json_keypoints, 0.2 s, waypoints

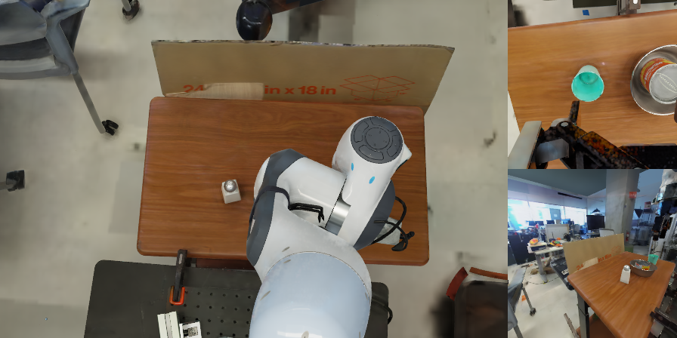R 468 -146 169, 0 0 -100, 0 100 0, 88. Camera 185 -20 1291, 28 3 -96, 12 -99 0
{"arm": {"points": [468.0, -146.3, 288.9, 467.7, -200.2, 168.8, 467.5, -92.1, 169.0]}}

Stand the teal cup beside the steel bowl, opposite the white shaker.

{"arm": {"points": [471.4, -146.2, 288.0, 471.7, -200.2, 168.1, 471.3, -92.5, 167.9]}}
